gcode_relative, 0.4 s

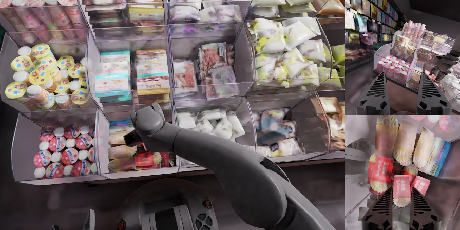R 451 -24 89, 10 -4 -99, 98 17 9, 64. L 215 271 231, 93 2 -36, 14 -94 30, 119. Base. Camera 196 -15 948, 38 -12 -92, -23 -97 3

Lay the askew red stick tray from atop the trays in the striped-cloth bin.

T1 G91 G1 X0.2 Y0.3 Z-10.0 A0.0 B0.0 C0.0 S58.5
